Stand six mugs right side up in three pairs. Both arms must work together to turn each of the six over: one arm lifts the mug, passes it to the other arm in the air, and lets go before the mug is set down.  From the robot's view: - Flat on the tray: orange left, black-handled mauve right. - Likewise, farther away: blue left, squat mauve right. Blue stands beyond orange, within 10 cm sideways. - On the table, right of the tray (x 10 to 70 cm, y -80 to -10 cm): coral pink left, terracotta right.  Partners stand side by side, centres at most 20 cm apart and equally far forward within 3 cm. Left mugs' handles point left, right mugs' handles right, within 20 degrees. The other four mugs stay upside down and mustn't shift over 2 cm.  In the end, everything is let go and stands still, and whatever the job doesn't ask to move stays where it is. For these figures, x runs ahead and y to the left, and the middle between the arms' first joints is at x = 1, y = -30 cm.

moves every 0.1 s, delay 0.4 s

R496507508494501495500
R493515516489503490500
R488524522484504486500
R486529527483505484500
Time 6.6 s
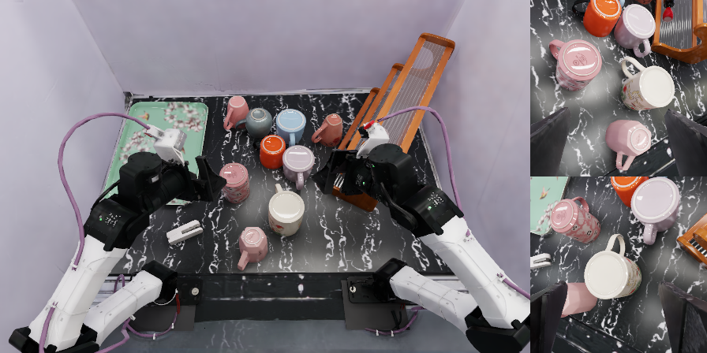C559 R539668350455549575588537529089 L467665347551542575585460465089

R493520517489504488500
R494516512492504490500
R492512512494504491500
R490512515494504491500
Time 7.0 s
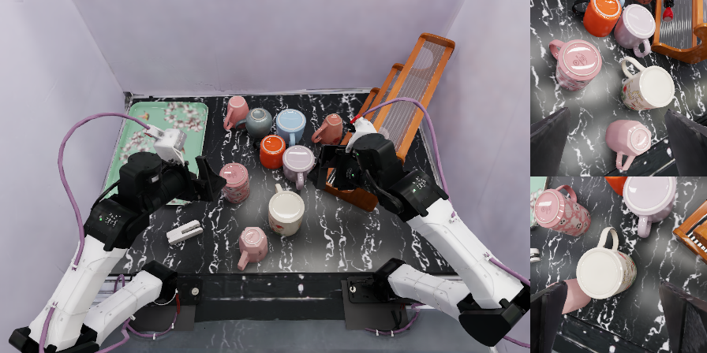C559 R535677356464566566593529522089 L467665347551542575585460465089

R488524518491504489460
R490529517489505487460
R491520516492504489468
R492521517490504489494
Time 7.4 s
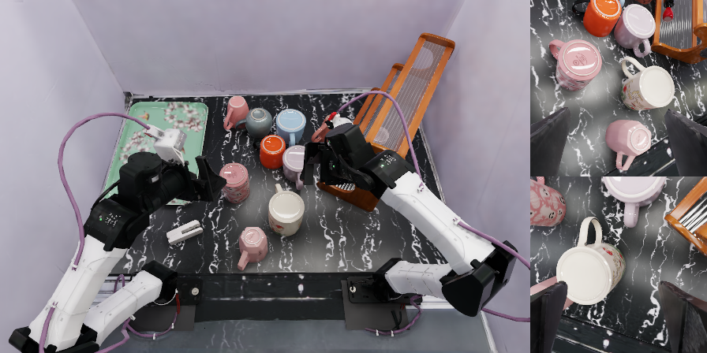C559 R532685360473577558596521517089 L467665347551542575585460465089

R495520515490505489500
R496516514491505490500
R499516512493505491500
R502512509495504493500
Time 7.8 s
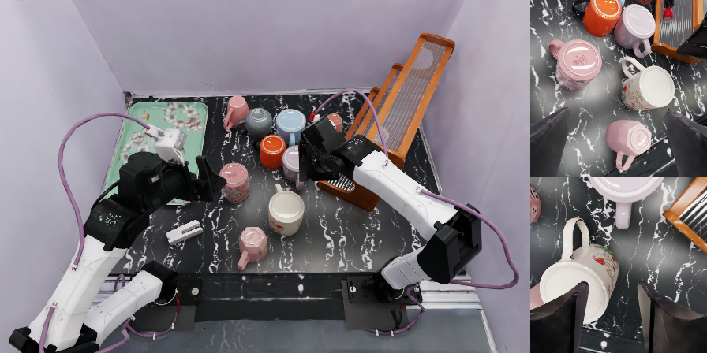C559 R529697364484587546599511513047 L467665347551542575585460465089

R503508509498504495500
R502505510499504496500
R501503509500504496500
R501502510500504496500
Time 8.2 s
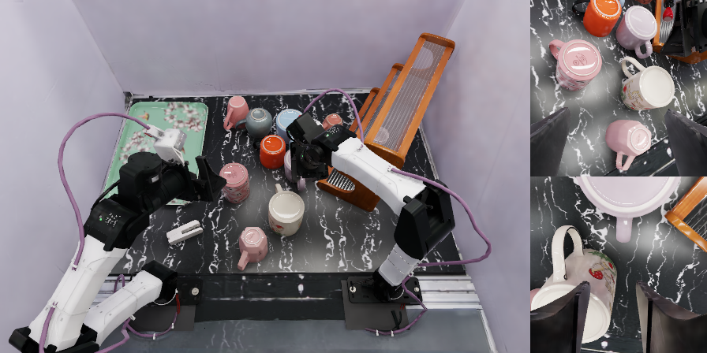C559 R527705368492593536599504510046 L467665347551542575585460465089

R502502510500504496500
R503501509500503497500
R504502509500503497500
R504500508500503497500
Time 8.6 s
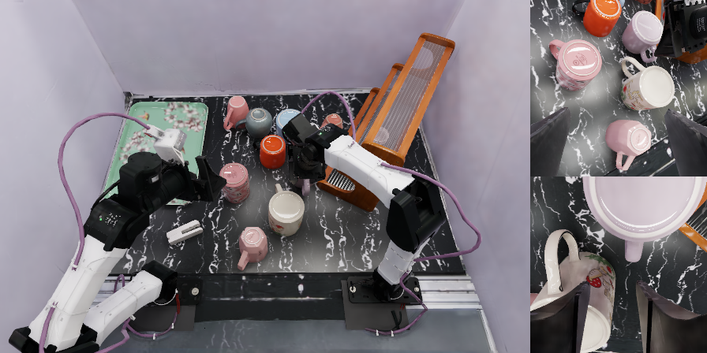C559 R526708369495594533600502509046 L467665347551542575585460465089

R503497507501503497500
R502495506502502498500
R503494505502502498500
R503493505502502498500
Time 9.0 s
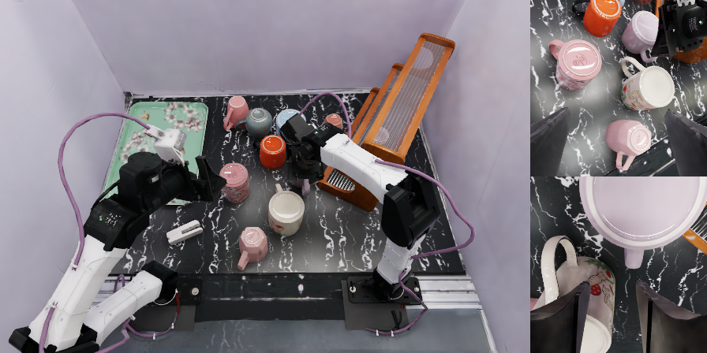C559 R527711370497595531600501508046 L467665347551542575585460465089

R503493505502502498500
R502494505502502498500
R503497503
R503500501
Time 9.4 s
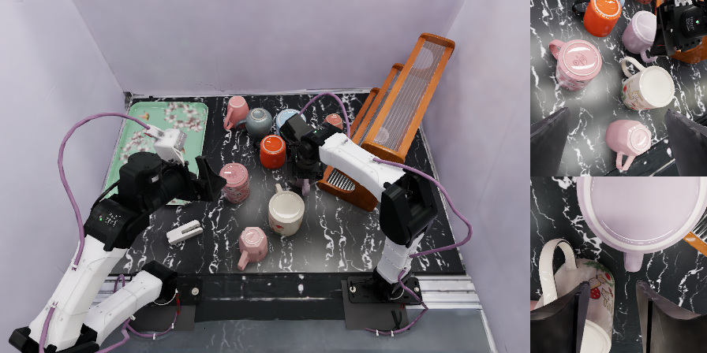C559 R526711370497595531600500508046 L467665347551542575585460465089

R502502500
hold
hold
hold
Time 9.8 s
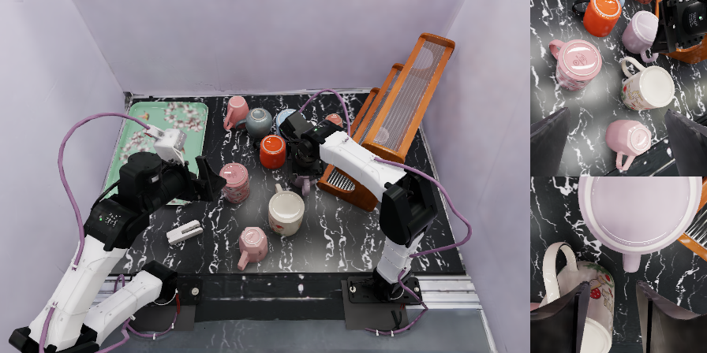C559 R527709371499594533600499506046 L467665347551542575585460465089

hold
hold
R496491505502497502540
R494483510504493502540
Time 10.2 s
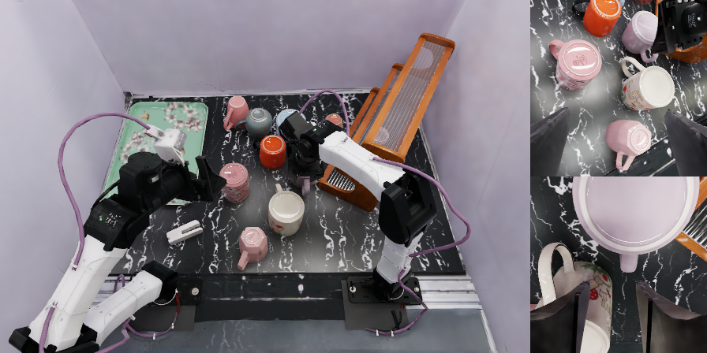C559 R527710371500595532600498506046 L467665347551542575585460465089

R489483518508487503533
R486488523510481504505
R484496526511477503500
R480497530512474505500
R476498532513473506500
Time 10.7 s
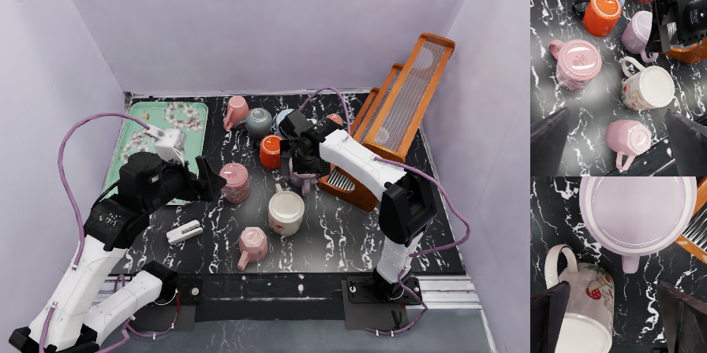C559 R526706374497593536600500508086 L467665347551542575585460465089

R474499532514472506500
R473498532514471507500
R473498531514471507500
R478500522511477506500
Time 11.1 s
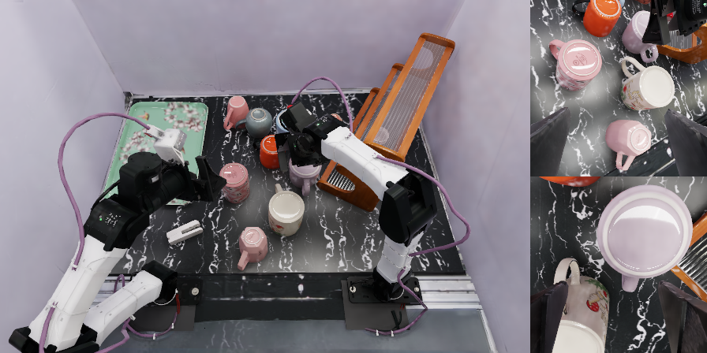C559 R523704381489589544597500525088 L467665347551542575585460465089

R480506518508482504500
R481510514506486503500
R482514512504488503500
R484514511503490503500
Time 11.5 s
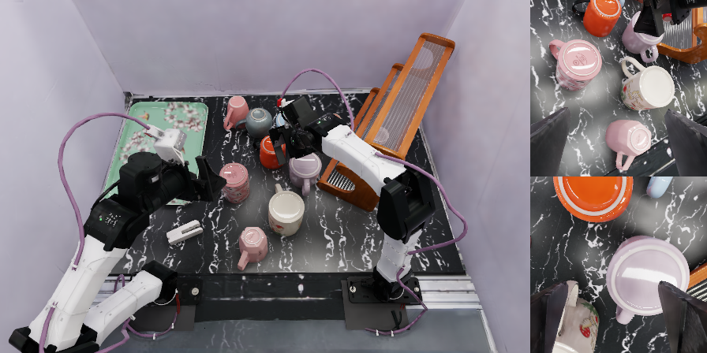C559 R519703390475583550589500545088 L467665347551542575585460465089

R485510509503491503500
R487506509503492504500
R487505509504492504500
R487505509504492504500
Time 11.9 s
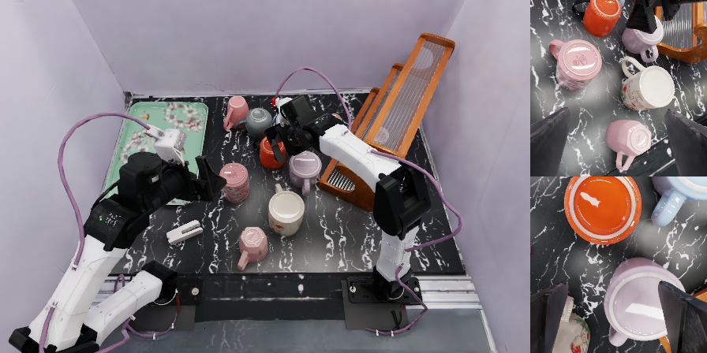C559 R516706394471581551586499551088 L467665347551542575585460465089

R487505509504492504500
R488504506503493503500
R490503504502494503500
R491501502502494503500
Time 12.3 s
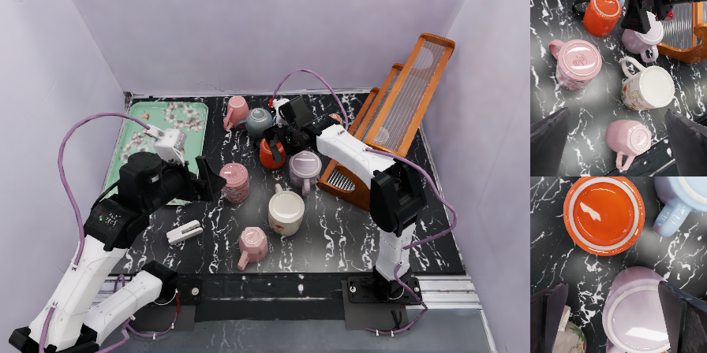C559 R515708396469580551585498553088 L467665347551542575585460465089

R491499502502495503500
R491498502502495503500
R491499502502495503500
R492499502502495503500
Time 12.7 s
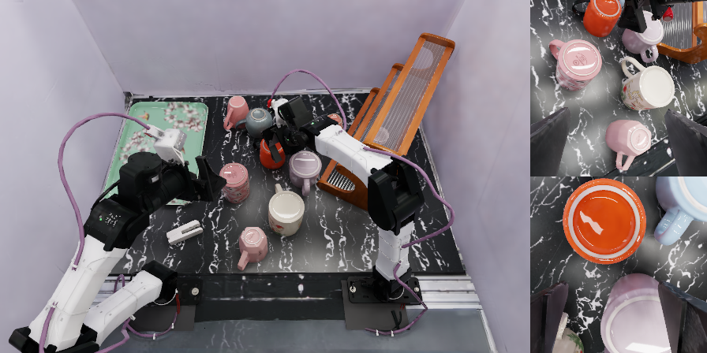C559 R514709397469580551584498555088 L467665347551542575585460465089

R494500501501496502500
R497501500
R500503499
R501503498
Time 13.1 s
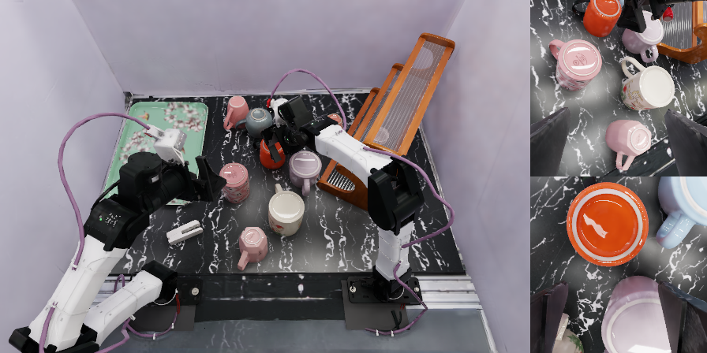C559 R512709398466579552582499557088 L467665347551542575585460465089

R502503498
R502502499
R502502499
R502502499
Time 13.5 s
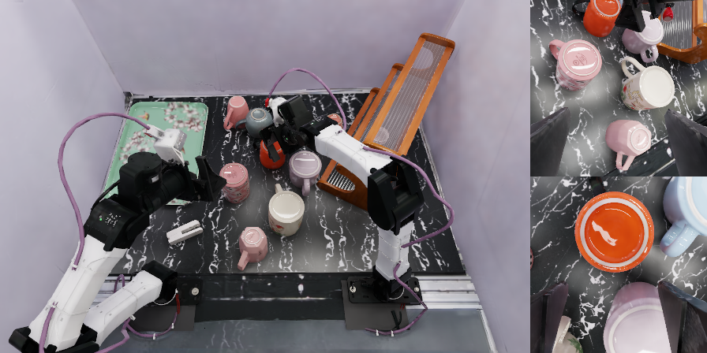C559 R511709398463578551581499559088 L467665347551542575585460465089

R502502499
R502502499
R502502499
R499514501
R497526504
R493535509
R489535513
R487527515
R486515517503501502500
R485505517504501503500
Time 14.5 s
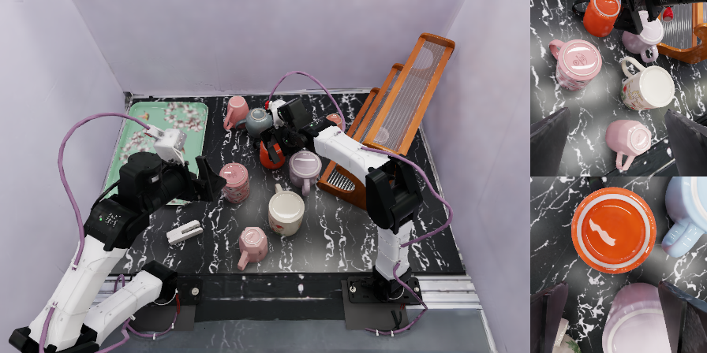C559 R511715398464579549581500559088 L467665347551542575585460465089

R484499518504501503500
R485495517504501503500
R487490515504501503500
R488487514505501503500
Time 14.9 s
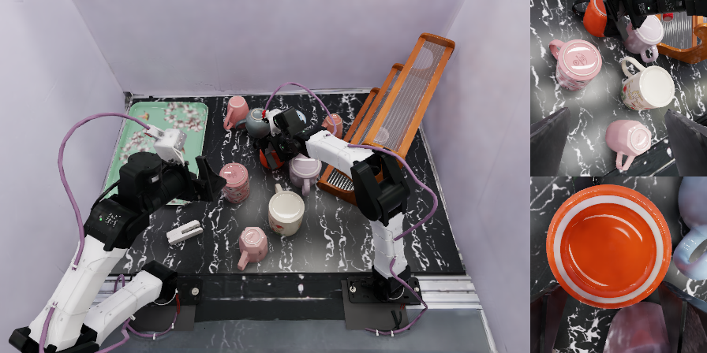C559 R510726401465581548581500559088 L467665347551542575585460465089

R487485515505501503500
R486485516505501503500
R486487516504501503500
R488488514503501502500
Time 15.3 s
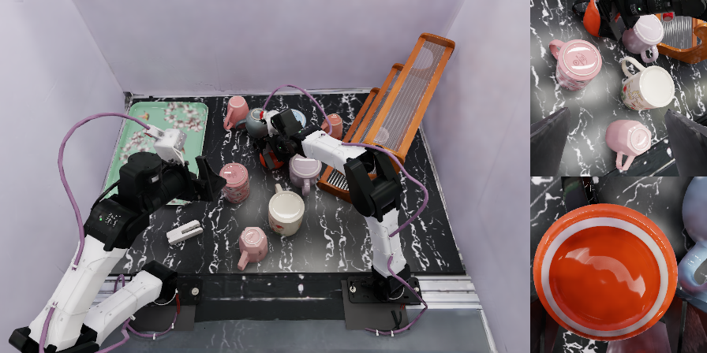C559 R508729403466581547581500559088 L467665347551542575585460465089

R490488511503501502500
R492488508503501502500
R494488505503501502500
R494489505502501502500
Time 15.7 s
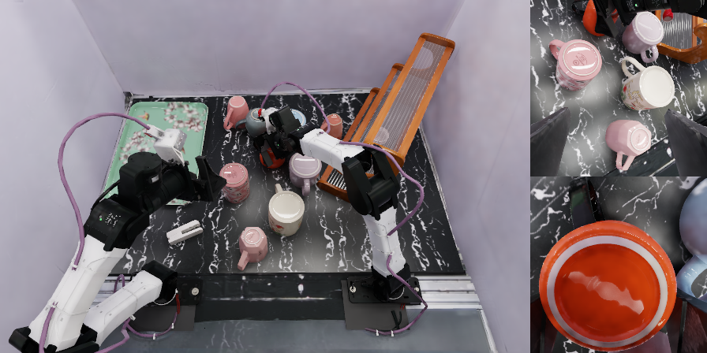C559 R506728406465580549581500559088 L467665347551542575585460465089

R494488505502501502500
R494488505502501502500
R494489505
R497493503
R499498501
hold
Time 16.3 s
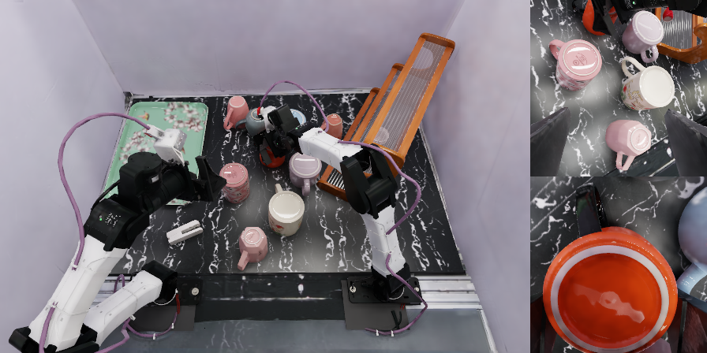C559 R505727408464579549581500559088 L467665347551542575585460465089

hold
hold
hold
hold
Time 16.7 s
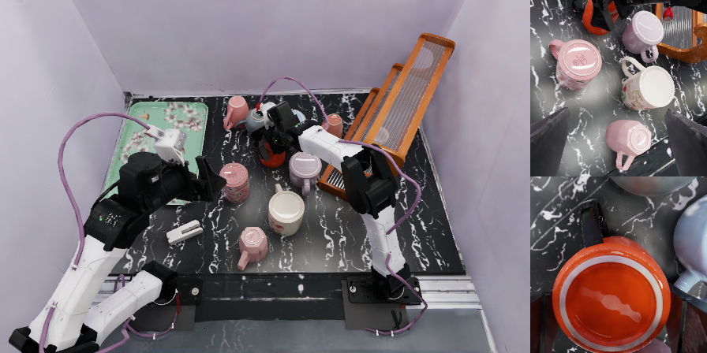C559 R504725409463578551581500559088 L467665347551542575585460465089

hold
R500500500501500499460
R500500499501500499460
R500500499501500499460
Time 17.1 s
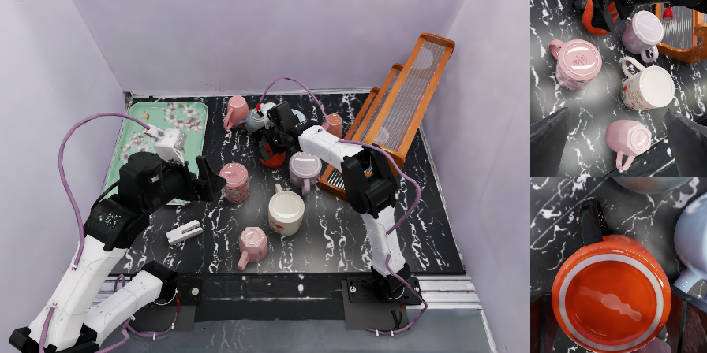C559 R504725409463578551581500558088 L467665347551542575585460465089

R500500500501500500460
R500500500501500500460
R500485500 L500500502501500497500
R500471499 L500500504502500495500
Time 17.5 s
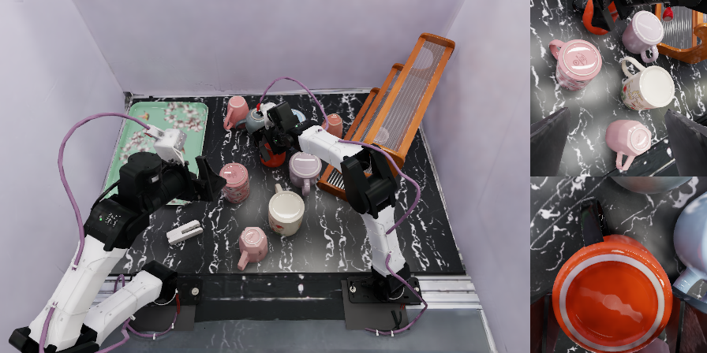C559 R505725409464578551581500558086 L467665347551542575585460465089

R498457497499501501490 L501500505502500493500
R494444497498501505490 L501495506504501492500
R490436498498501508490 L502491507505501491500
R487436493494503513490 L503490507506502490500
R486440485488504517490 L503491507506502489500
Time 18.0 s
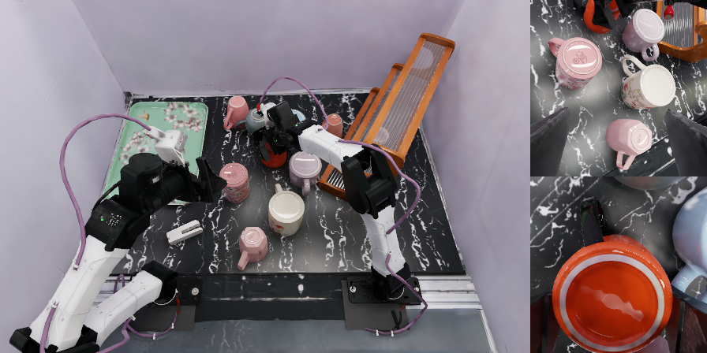C559 R506724408467581549582499557086 L466667347551543575585459466089

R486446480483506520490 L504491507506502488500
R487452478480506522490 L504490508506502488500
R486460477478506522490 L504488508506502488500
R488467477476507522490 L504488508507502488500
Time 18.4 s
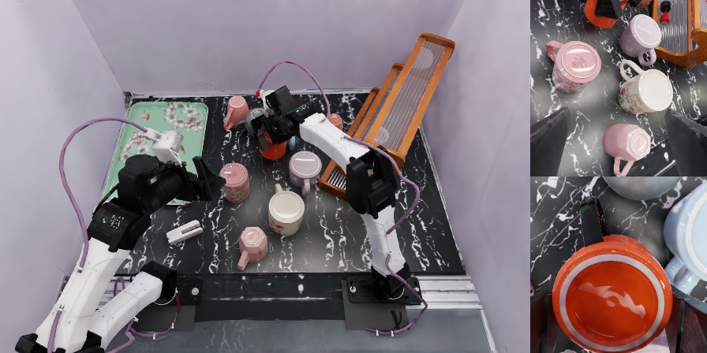C559 R503709408464580548584506554086 L466668349553538576582454465089

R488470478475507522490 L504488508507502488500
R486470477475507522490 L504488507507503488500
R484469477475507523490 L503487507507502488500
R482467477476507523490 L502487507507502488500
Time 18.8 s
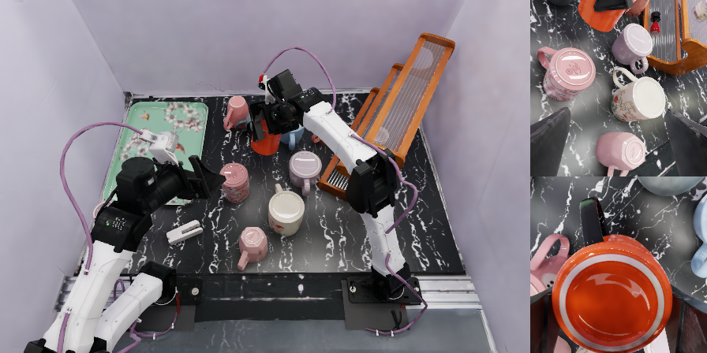C559 R499697403453580538585528545086 L466668351556532576578447465089

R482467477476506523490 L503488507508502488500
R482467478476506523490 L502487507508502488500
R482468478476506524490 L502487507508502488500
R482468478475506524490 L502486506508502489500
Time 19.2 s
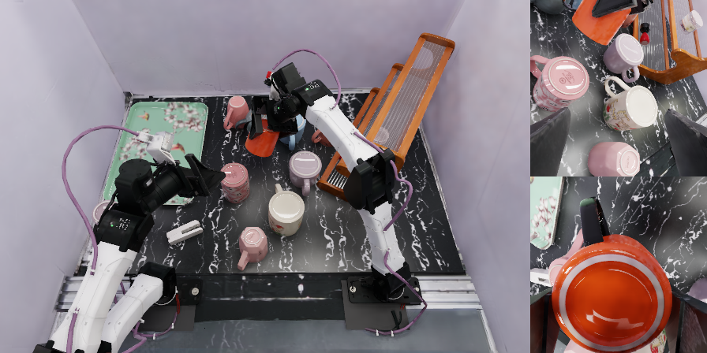C559 R496693397445580525583548529086 L466668353559525577572441463089

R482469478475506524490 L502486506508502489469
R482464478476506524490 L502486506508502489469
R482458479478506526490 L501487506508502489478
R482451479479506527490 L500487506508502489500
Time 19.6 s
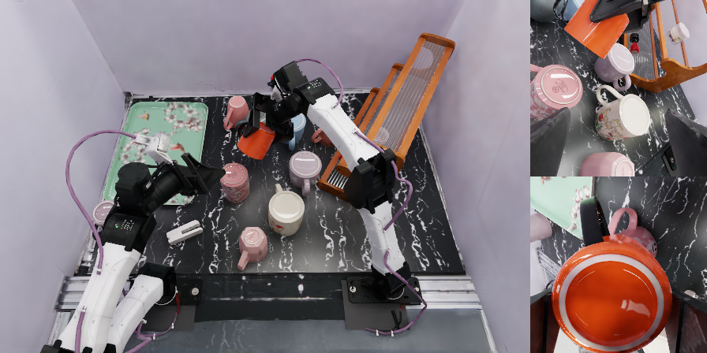C559 R492690393436576514577563509086 L467668355561517578566436462089

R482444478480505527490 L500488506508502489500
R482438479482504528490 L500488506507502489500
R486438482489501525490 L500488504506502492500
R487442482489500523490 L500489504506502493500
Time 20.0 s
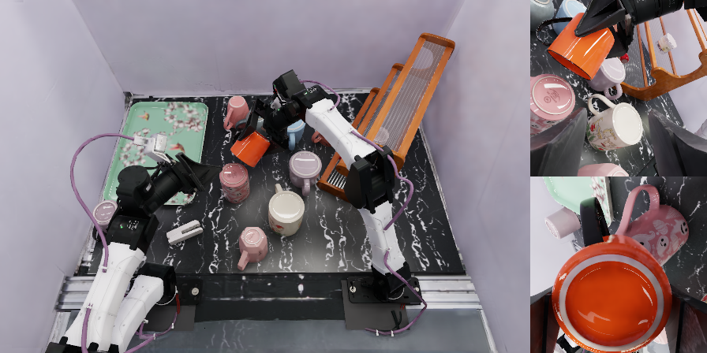C559 R487694388429571502569570482086 L467668357562508578560431459058

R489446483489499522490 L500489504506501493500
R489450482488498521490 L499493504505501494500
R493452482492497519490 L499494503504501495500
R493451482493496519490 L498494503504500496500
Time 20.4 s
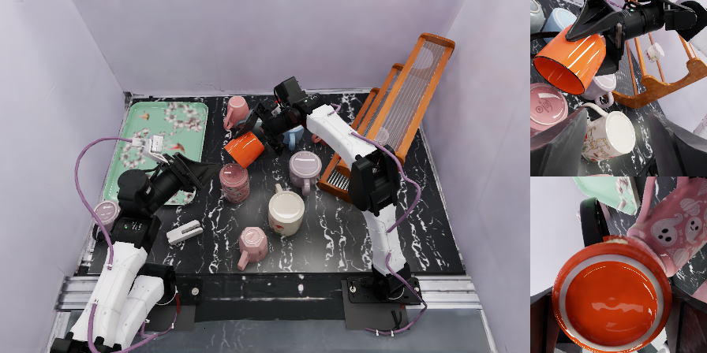C559 R484691386421562498558573464086 L467667358563501577554428456058

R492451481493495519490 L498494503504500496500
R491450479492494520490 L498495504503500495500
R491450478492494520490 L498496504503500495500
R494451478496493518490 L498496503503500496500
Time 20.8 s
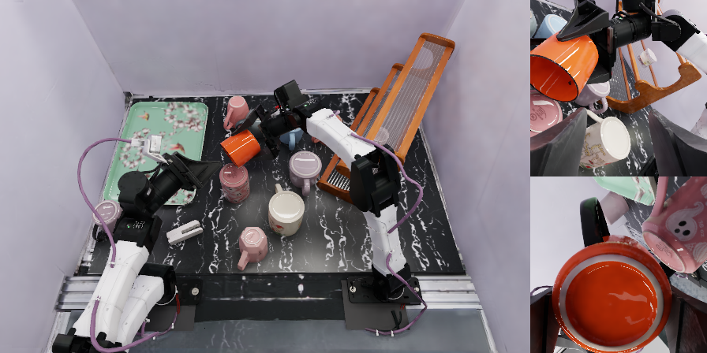C559 R481691386417555496550572451086 L467666359564496577550427454058

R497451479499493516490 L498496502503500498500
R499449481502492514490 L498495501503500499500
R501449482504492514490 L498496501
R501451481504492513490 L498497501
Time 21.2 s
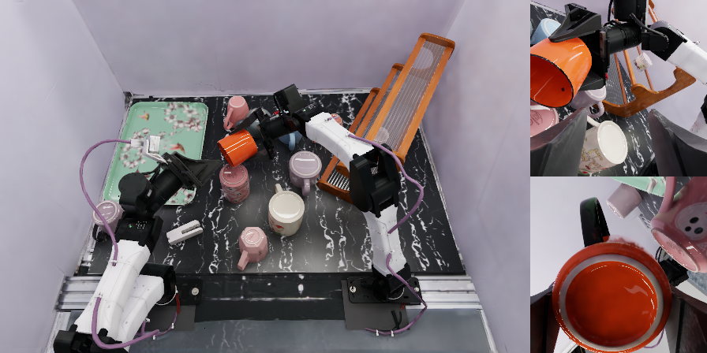C559 R479691385413549493544569442086 L468666360564493577547425454058

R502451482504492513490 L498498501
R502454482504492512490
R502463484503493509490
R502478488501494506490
